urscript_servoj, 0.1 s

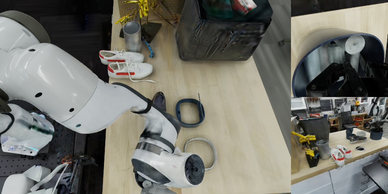R joints -4 32 -17 -113 7 119 -105, 467 -187 51, -39 8 -92, -90 17 39, 28. Camera 481 -261 845, 2 46 -89, 100 -6 -1
servoj([-0.0720, 0.5500, -0.3020, -1.9649, 0.1174, 2.0733, -1.8402])
rq_move(173)

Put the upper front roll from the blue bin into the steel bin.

servoj([-0.0726, 0.5557, -0.3015, -1.9649, 0.1167, 2.0833, -1.8420])
rq_move(181)
